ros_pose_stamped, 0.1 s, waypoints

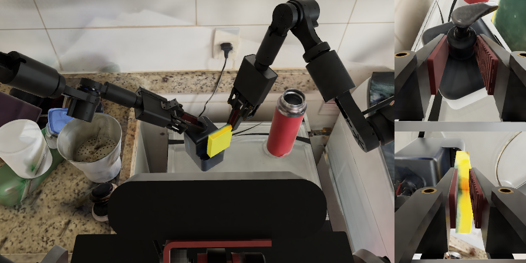R 518 -88 138, -7 27 -96, -81 -57 -10, 11. L 562 19 84, 15 -74 -65, -98 -18 -2, 28. Camera -152 12 941, 63 1 -78, -1 -100 -2
right_pose: {position: {x: 0.5178, y: -0.0882, z: 0.1376}, orientation: {x: -0.882, y: 0.451, z: 0.092, w: 0.105}}
right_gripper: {position: 0.0111}
left_pose: {position: {x: 0.5617, y: 0.0193, z: 0.0838}, orientation: {x: 0.697, y: -0.583, z: 0.326, w: 0.260}}
left_gripper: {position: 0.0281}

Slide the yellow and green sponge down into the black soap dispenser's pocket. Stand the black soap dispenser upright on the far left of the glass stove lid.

right_pose: {position: {x: 0.5296, y: -0.0699, z: 0.1363}, orientation: {x: -0.881, y: 0.453, z: 0.102, w: 0.085}}
right_gripper: {position: 0.0000}
left_pose: {position: {x: 0.5617, y: 0.0220, z: 0.0793}, orientation: {x: 0.700, y: -0.584, z: 0.324, w: 0.253}}
left_gripper: {position: 0.0000}
